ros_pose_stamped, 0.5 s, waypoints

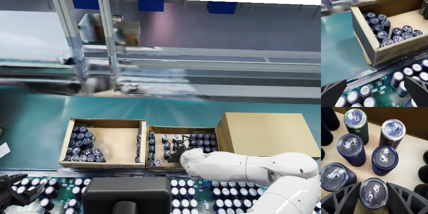R 458 -157 84, 61 17 -77, 34 -94 6, 34. L 257 418 227, 75 -28 -60, -37 -93 -3, 90. Camera -29 -38 951, 69 -3 -73, 0 -100 3
right_pose: {position: {x: 0.4577, y: -0.1568, z: 0.0845}, orientation: {x: -0.925, y: -0.175, z: -0.337, w: 0.030}}
right_gripper: {position: 0.0344}
left_pose: {position: {x: 0.2569, y: 0.4178, z: 0.2273}, orientation: {x: 0.876, y: -0.177, z: 0.443, w: 0.072}}
left_gripper: {position: 0.0898}

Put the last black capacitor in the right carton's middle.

right_pose: {position: {x: 0.4601, y: -0.1557, z: 0.0870}, orientation: {x: -0.923, y: -0.175, z: -0.341, w: 0.031}}
right_gripper: {position: 0.0469}
